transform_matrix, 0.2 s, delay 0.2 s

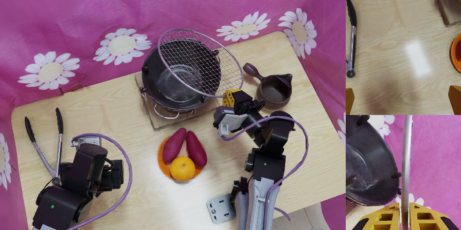R 257 -255 236, 96 25 -13, 23 -44 87, 5. L 185 129 219, 51 -12 -85, -26 -97 -2, 91. Camera -60 5 1078, 34 -11 -93, -32 -95 0
right matrix: -0.163 0.234 0.959 0.257 0.862 -0.439 0.253 -0.255 0.480 0.867 -0.130 0.236; gripper: 0.005
left matrix: 0.818 -0.257 0.515 0.185 -0.227 -0.966 -0.122 0.129 0.529 -0.017 -0.849 0.219; gripper: 0.091

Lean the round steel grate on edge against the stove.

right matrix: 0.057 0.193 0.979 0.252 0.769 -0.635 0.080 -0.264 0.637 0.748 -0.185 0.260; gripper: 0.000
left matrix: 0.843 -0.254 0.474 0.199 -0.221 -0.967 -0.126 0.173 0.491 0.002 -0.871 0.221
